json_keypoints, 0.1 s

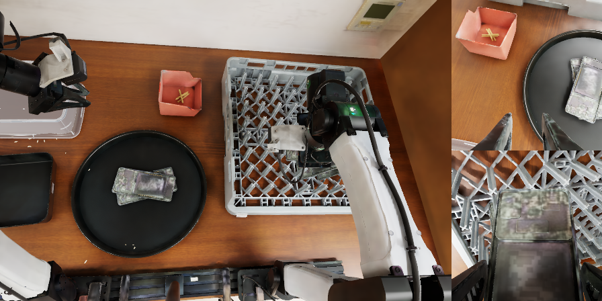R 306 -307 209, 27 -30 -92, 96 0 28, 73. L 384 205 239, 19 -64 -75, -97 -25 -3, 25. Camera 48 -12 760, 39 -15 -91, -3 -99 15
{"right": {"points": [274.3, -270.6, 319.0, 261.8, -306.9, 196.2, 350.8, -306.5, 222.0]}, "left": {"points": [361.6, 281.5, 329.2, 362.6, 199.4, 238.8, 405.7, 210.6, 240.2]}}

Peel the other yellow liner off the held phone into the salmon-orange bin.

{"right": {"points": [289.4, -276.8, 323.3, 276.6, -321.1, 206.6, 348.7, -320.3, 221.6]}, "left": {"points": [361.6, 281.4, 329.3, 362.2, 199.2, 238.9, 406.2, 210.7, 240.3]}}
